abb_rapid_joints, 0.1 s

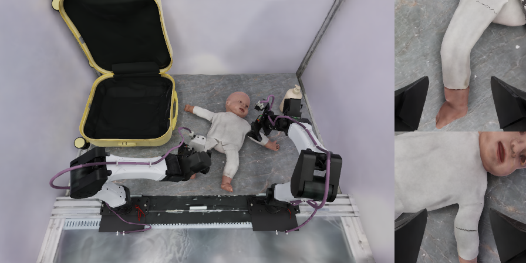R joints -10 79 48 -26 -48 -48, 322 -250 114, 49 67 -56, 80 -59 -1, 87. L joints -73 86 47 -16 -39 -41, 182 8 79, 73 -26 -64, -33 -94 0, 82. Camera -181 -8 937, 50 1 -86, 0 -100 -1
T_ROB_R: MoveAbsJ [-10.4,79.4,48.5,-25.7,-47.6,-48.0], vmax, fine, tool0;
T_ROB_R: g_MoveTo 86.8;
T_ROB_L: MoveAbsJ [-73.1,85.5,47.2,-15.9,-38.7,-40.9], vmax, fine, tool0;
T_ROB_L: g_MoveTo 82.3;

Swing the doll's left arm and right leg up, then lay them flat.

T_ROB_R: MoveAbsJ [-18.9,76.4,41.7,-24.7,-57.6,-57.6], vmax, fine, tool0;
T_ROB_R: g_MoveTo 87.0;
T_ROB_L: MoveAbsJ [-72.7,85.5,44.4,-12.2,-36.2,-40.1], vmax, fine, tool0;
T_ROB_L: g_MoveTo 82.6;
